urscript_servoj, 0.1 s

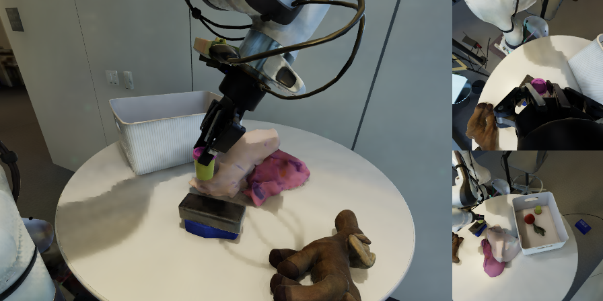R joints -21 -17 -18 -127 4 81 14, 272 -180 160, -30 43 -85, 79 61 3, 45. Camera -61 -360 353, 83 33 -44, 38 -92 3
servoj([-0.3664, -0.2914, -0.3083, -2.2109, 0.0759, 1.4198, 0.2470])
rq_move(124)

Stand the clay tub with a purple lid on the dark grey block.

servoj([-0.3916, -0.2564, -0.3432, -2.2663, -0.0049, 1.4980, 0.1581])
rq_move(240)
